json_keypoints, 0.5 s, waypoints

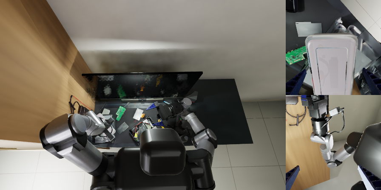R 276 -16 340, -33 91 26, -94 -34 0, 103. L 227 301 208, 0 1 -100, -67 74 1, 103. Camera 67 40 1253, 37 -1 -93, -3 -100 0
{"right": {"points": [315.4, -124.9, 308.1, 334.2, 5.0, 339.6, 218.3, -36.8, 339.9]}, "left": {"points": [227.3, 299.9, 328.0, 185.8, 346.3, 208.5, 268.1, 255.2, 207.6]}}

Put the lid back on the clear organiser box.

{"right": {"points": [315.3, -124.8, 308.0, 334.2, 5.0, 339.5, 218.1, -36.8, 339.8]}, "left": {"points": [233.9, 302.7, 380.4, 193.3, 348.4, 260.1, 275.4, 256.7, 260.6]}}
